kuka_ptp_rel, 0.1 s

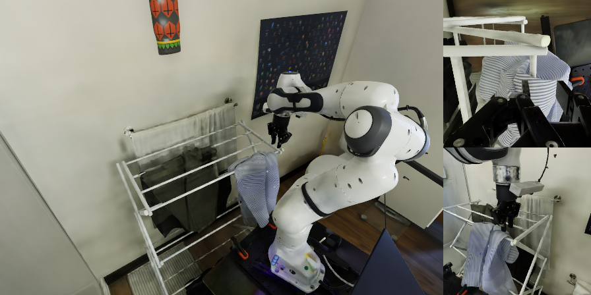R joints 4 -35 -44 -140 -23 111 -104, 285 -289 298, -1 5 -100, -97 23 2, 32. Camera -177 556 964, 56 -57 -60, -71 -70 0

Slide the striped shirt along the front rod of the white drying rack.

PTP_REL {A1 0.10, A2 0.23, A3 -0.51, A4 0.06, A5 0.03, A6 0.26, A7 -0.51}
GRIP(33.0)
